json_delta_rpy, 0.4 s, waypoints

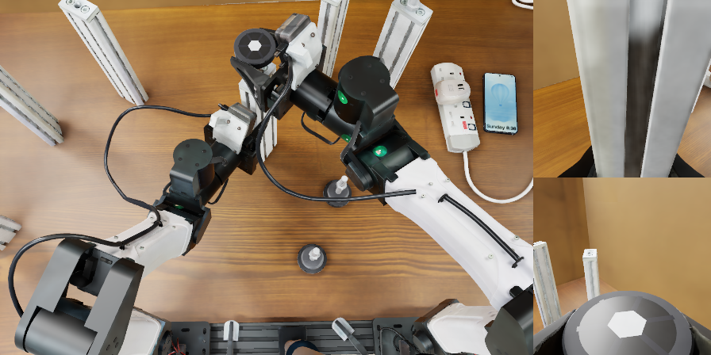R 394 54 369, 65 76 -1, 76 -65 -1, 57. L 382 52 177, 80 -57 -19, -57 -82 1, 30. Camera 28 32 911, 31 1 -95, -2 -100 -2

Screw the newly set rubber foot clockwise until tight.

{"right": {"position": {"x": 2.1, "y": -14.4, "z": -5.0}, "rotation": {"roll": -0.7, "pitch": -0.1, "yaw": -25.1}, "grip": 0.47}, "left": {"position": {"x": -1.2, "y": -1.1, "z": 0.2}, "rotation": {"roll": 0.8, "pitch": 0.1, "yaw": -0.4}, "grip": 0.15}}
